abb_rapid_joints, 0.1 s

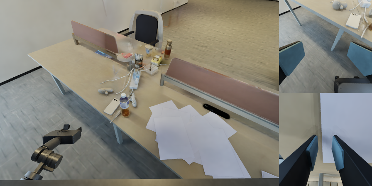R joints 72 -49 105 51 62 -43 -22, 69 -824 34, 22 -11 -97, 42 91 0, 25. L joints -79 -91 106 -99 21 43 -25, 480 402 112, 75 1 -67, 2 -100 1, 82. Torso joints 119. Base. Camera 71 3 846, 70 -1 -71, -1 -100 1
T_ROB_R: MoveAbsJ [72.3,-48.9,105.1,50.8,61.6,-42.7,-22.2], vmax, fine, tool0;
T_ROB_R: g_MoveTo 25.4;
T_ROB_L: MoveAbsJ [-78.9,-91.0,105.6,-99.1,21.3,42.9,-24.6], vmax, fine, tool0;
T_ROB_L: g_MoveTo 82.0;
Set_torso [119.0];
Set_base [0.0,0.0,0.0];

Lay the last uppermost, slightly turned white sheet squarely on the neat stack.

T_ROB_R: MoveAbsJ [72.3,-48.9,105.1,50.9,61.6,-42.7,-21.9], vmax, fine, tool0;
T_ROB_R: g_MoveTo 26.0;
